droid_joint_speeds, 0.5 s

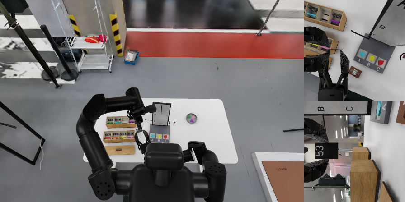R joints -50 -12 113 -91 135 23 75, 407 147 144, 92 38 -8, -38 92 0, 43. L joints -125 29 -124 -104 99 67 -11, 415 150 213, 0 -1 -100, -93 -38 0, 18. Camera -123 37 1324, 57 2 -82, 4 -100 0

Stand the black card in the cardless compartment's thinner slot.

[0.00, -0.01, 0.00, -0.01, 0.00, -0.01, 0.00, 1.00, 0.06, -0.01, -0.02, 0.01, -0.01, -0.05, 0.05, 0.81]
